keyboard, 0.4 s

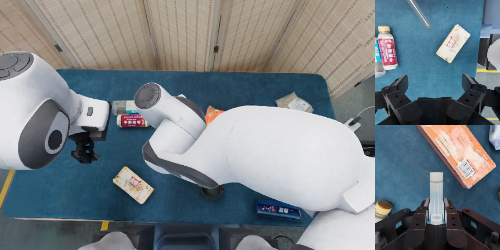R -48 728 276, 15 98 10, 56 0 -83, 19. L -265 567 188, 0 100 -3, -2 -3 -100, 85. Camera 868, -1 92 39, 100 1 0

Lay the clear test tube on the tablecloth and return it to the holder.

R> d39 r22 s30 i4 e1 l9 x19
